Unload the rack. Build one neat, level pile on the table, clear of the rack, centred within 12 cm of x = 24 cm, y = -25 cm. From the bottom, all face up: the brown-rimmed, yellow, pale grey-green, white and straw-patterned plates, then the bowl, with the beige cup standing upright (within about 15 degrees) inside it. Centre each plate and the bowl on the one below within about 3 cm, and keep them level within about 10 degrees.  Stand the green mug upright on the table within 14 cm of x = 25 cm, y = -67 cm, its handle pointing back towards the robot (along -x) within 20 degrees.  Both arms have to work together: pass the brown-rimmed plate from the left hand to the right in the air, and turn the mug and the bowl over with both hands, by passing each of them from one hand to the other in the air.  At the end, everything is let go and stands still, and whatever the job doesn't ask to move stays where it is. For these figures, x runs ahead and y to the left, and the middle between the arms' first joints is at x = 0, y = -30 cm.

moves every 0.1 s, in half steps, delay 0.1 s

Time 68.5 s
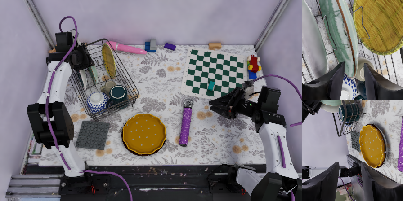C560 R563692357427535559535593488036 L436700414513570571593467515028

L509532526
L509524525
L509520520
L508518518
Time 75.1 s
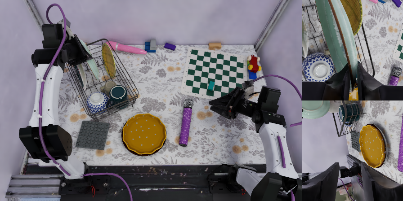C560 R563692357427535559535593487036 L443673401522562575588454512007

L498506496
L499506498
L501504497
hold
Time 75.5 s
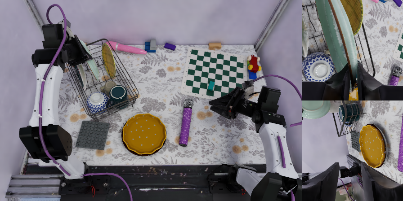C560 R563692357427535559535593487036 L443673401522562575588454512007

hold
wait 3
L515498480501506508493
L530496463505510515493
L548494440507516525493
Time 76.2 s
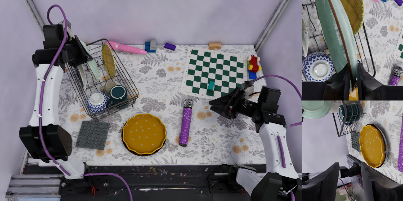C560 R563692357427535559535593487036 L443675400522563574588455512007

L555480421512522532493
L548464424519520533493
L539464424520520535494
L535478426517518538493
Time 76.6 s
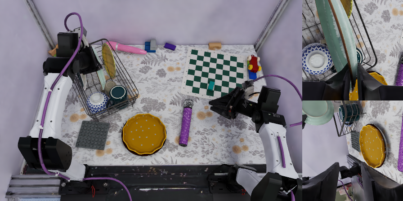C560 R563692357427535559535593487036 L454675390524564573594465501007

L528492435513514536493
L530500434511514539493
L528504431511514541493
L518502437512512538494
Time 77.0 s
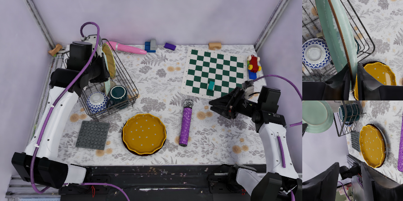C560 R563692357427535559535593487036 L463674380524563574597478487007

L519504433513512540493
L516504432514512542493
L509506441511508541494
L512512438512510543493
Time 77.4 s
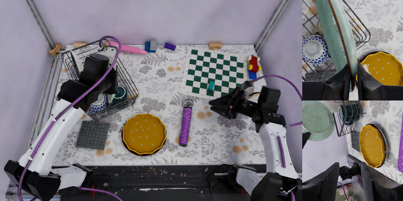C560 R563692357427535559535593487036 L472676369524562575596493474007

L506518438513508545494
L496520447513504545494
L499520444513506545494
L496520447516504547494
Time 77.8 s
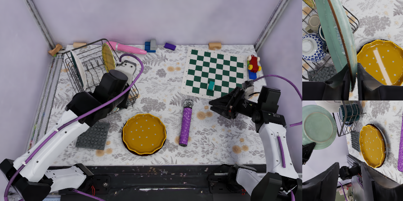C560 R563692357427535559535593487036 L481679358525562574592507462007

L488518457516500546494
L490524452517502549494
L487528455518502551494
L477526468519496548494
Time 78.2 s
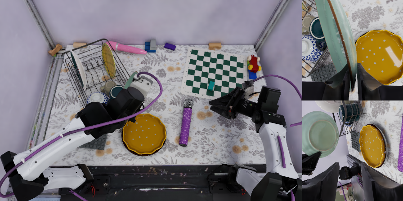C560 R563692357427535559535593487036 L488682348526562574585522452007

L482536464518500551494
L484542468520500555494
L475536478521496552494
L478542475522500556494
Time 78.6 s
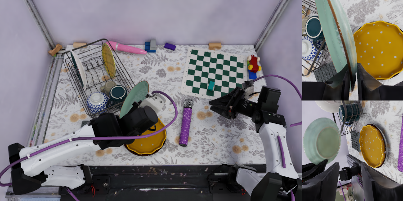C560 R563692357427535559535593487036 L494687340526562574576535445007

L477546477526502559494
L465532489527498551494
L467540490529504555494
L467542495532506558494
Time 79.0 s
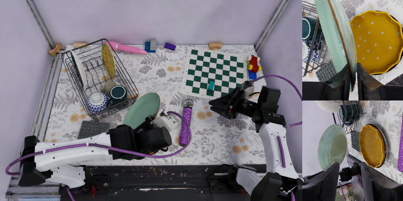C560 R563692357427535559535593487036 L500695332524563573564546439007

L470552500537510565494
L476562500539516568494
L474564509541520567494
L466558522542522567494
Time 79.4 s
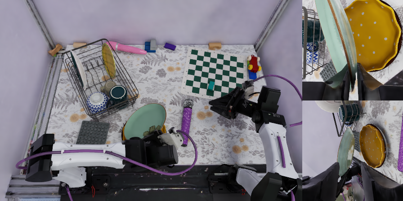C560 R563692357427535559535593487036 L502708327520565573547559435007

L461550530547522567494
L459540536548522564494
L459520536544516555494
L457508536542514551494
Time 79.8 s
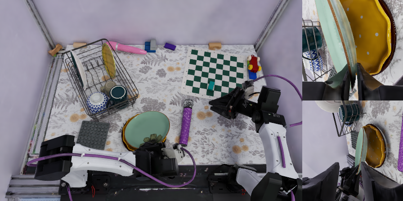C560 R563692357427535559535593487036 L501722326518564575525570433007

L458498538542512547494
L453498538542512547494
L449498533541510548494
L451488533538506542494
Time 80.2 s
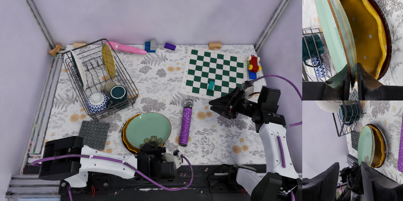C560 R563692357427535559535593487036 L501728327520562576512575435007

L455482531537502539494
L454484529535500535494
L451488528535500535494
L449492527533498536494
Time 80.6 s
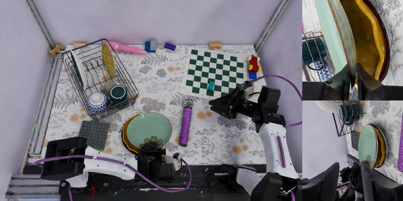C560 R563692357427535559535593487036 L501730327521560577506578437007

L449494527531498536494
L450492526529496535494
L450488524526496534494
L451486522525496533494
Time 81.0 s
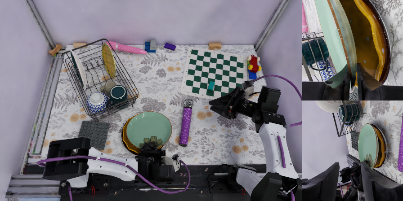C560 R563692357427535559535593487036 L501731328521558579503580441007

L451486522523496532494
L451486522523496532494
L450486520523496532494
L452486519522496530494
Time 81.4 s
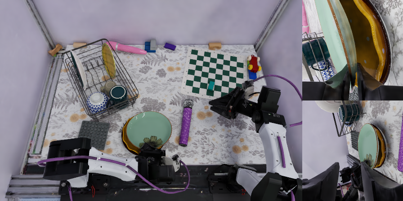C560 R563692357427535559535593487036 L501731328520557579502581441007

L455484517520494526494
L462482517519494522494
L469480514516494517494
L477480512514496511494
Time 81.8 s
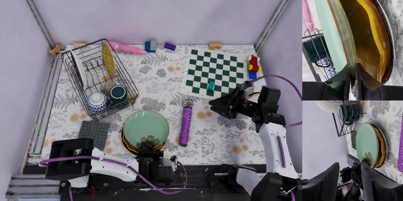C560 R563692357427535559535593487036 L497732329515556581495583444007

L485480511513496505494
L492484508510498502494
L498488505506498499494
L499492503
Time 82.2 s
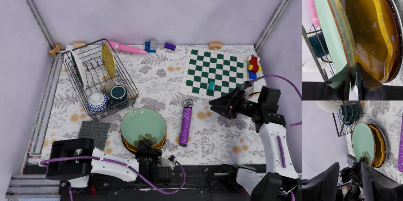C560 R563692357427535559535593487036 L495730330512552584492585448007

L501496502
hold
hold
L504498498
L504498498
L504498498
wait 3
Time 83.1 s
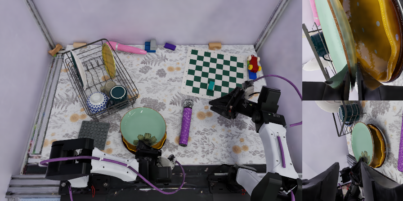C560 R563692357427535559535593487036 L495729331511551585492586449007

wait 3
L498518501501500497494
L494536501
L494546501502500495494
L494550501
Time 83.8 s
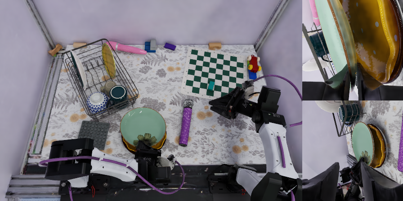C560 R563692357427535559535593487036 L494731331512551585493586449007

L501540502
L503528503
L503520501499500498514
L501516502498502501511
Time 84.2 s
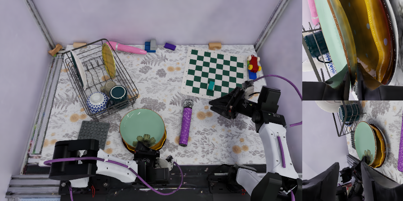C560 R563692357427535559535593487036 L494734331513549586495587451007

L497512493497502503510
L496512480495502504500
L492504466493502505500
L490498457493502505500
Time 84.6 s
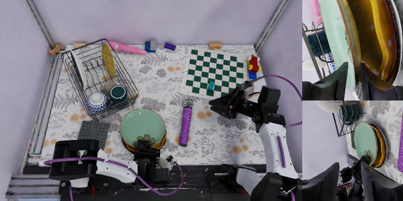C560 R563692357427535559535593487036 L494733331513547587495588453019

L493492449490500502500
L493486449491498500500
L488484448491496500500
L482486449491496504500
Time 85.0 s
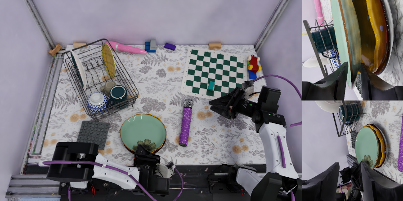C560 R563692357427535559535593487036 L494730324515546588495589454018

L477488447488494503500
L472488447487490501500
L467484449483480492500
L461478452480472485500
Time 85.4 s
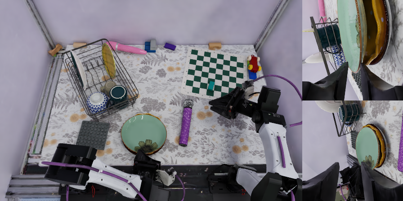C560 R563692357427535559535593487036 L495724318518544588499589455018

L455478472475466478500
L448480490473462473500
L442484517469458470500
L443488534467458469500
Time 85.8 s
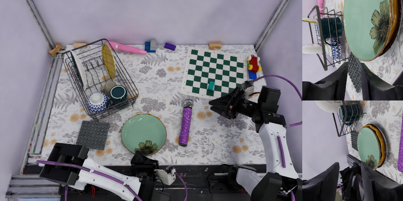C560 R563692357427535559535593487036 L493716315517544588519587454018

L446496552466458471500
L450504555464464472500
L465520535467476484500
L473532534465484485504
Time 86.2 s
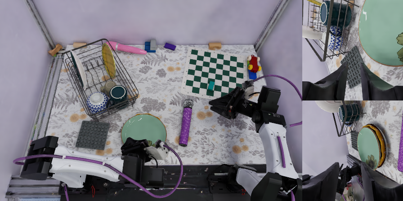C560 R563692357427535559535593487036 L485706327507545589547577457018

L479538537465488485500
L482542539465490485500
L485534546464490479500
L495534548465494476500
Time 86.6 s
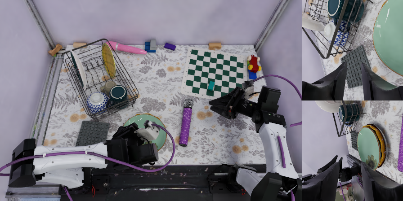C560 R563692357427535559535593487036 L477703337500547588561570463021

L502538545465498476500
L504538549466500473500
L510536552467504469500
L514534551468504468500
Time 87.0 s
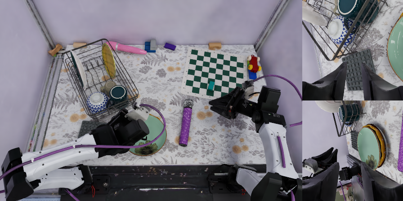C560 R563692357427535559535593487036 L470701347494551586573561469021

L515528554470506463500
L521520558473508459500
L525512561476508456500
L526502569481506452500
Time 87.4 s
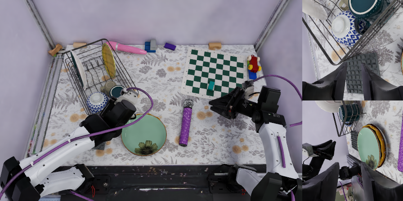C560 R563692357427535559535593487036 L461702356488558581582552475021

L528502573483508451500
L526504574483508451500
L522500575485508450500
L521496578486508447500
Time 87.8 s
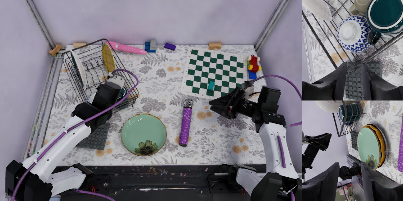C560 R563692357427535559535593487036 L454699366487562577590540483021

L522496575488508448500
L516494576489506446500
L513496573491506445500
L511496569491506445500
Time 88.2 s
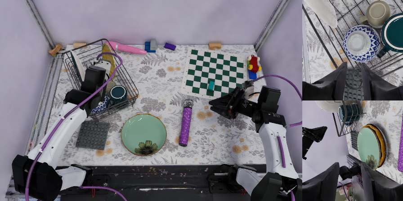C560 R563692357427535559535593487036 L446696376488566575596527492021

L506496567491504445500
L502496565490504443500
L506500559490504443500
L497500554490502443500
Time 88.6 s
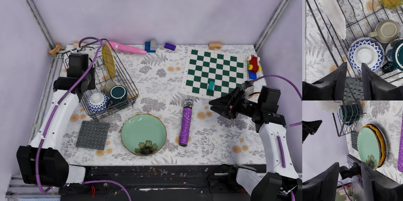C560 R563692357427535559535593487036 L437693386490567573599512503021

L495500548489502441500
L498500545490502443500
L500502539491504445500
L512508532493506449500
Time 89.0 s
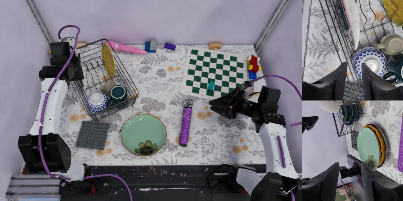C560 R563692357427535559535593487036 L426690392491570571599499514021

L518508527494510452500
L522508525495510454500
L526508524497512458500
L532508523498514461500
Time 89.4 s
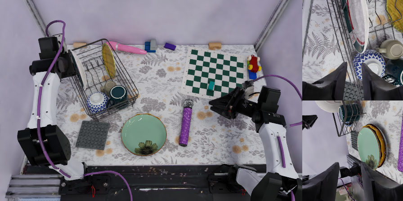C560 R563692357427535559535593487036 L420689395493572569597489520021

L541514524500516465500
L546518526501516467500
L546522530502516469500
L543524533502516469500
